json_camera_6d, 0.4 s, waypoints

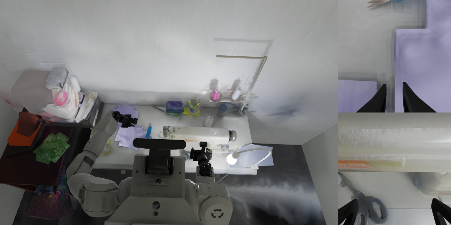R 201 243 1321, 1 -36 93, 100 6 2, 89. L -274 94 1559, 50 35 79, -18 94 -30, 20. Camera 1420, 2 -50 -86
{"right": {"position": [0.201, 0.243, 1.321], "rotation": [0.063, -0.930, -0.363, 0.998, 0.061, 0.018], "gripper": 0.089}, "left": {"position": [-0.274, 0.094, 1.559], "rotation": [0.844, -0.009, -0.536, -0.181, 0.936, -0.302], "gripper": 0.020}}

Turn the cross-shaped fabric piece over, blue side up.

{"right": {"position": [0.201, 0.243, 1.321], "rotation": [0.063, -0.930, -0.362, 0.998, 0.061, 0.018], "gripper": 0.089}, "left": {"position": [-0.275, 0.097, 1.561], "rotation": [0.844, -0.011, -0.536, -0.178, 0.937, -0.300], "gripper": 0.000}}
